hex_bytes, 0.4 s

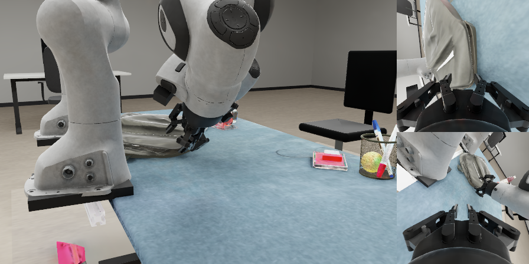R -11 171 710, -17 64 75, 49 -61 63, 24. L -64 250 1004, -58 68 46, 54 73 -41, 60. Camera 298, 0 22 98, 100 0 0

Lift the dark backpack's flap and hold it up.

98286AA58982A5661FB7A81A7927AF7F77F78E34B9
